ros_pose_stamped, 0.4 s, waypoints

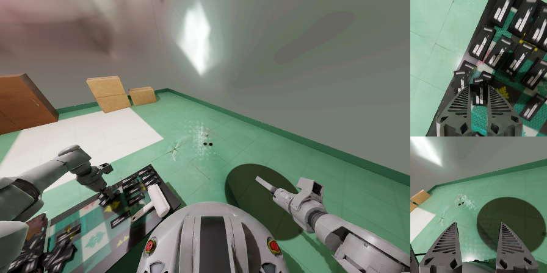R 343 -278 223, 78 -1 -62, -32 -86 -39, 119. L 396 622 21, 0 1 -100, -33 -94 -1, 47. Base. Camera 40 28 733, 81 0 -59, 0 -100 0
right_pose: {position: {x: 0.3430, y: -0.2781, z: 0.2225}, orientation: {x: -0.869, y: 0.239, z: -0.421, w: 0.108}}
right_gripper: {position: 0.1188}
left_pose: {position: {x: 0.3957, y: 0.6222, z: 0.0211}, orientation: {x: -0.986, y: 0.169, z: 0.001, w: 0.005}}
left_gripper: {position: 0.0472}
base: {forward: 0.0000, left: 0.0000, turn_left: 0.000}

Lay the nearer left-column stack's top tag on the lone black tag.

right_pose: {position: {x: 0.3431, y: -0.2781, z: 0.2226}, orientation: {x: -0.869, y: 0.239, z: -0.421, w: 0.108}}
left_pose: {position: {x: 0.3956, y: 0.6220, z: 0.0212}, orientation: {x: -0.986, y: 0.169, z: 0.002, w: 0.006}}
left_gripper: {position: 0.0262}
base: {forward: -0.0004, left: -0.0003, turn_left: 0.001}
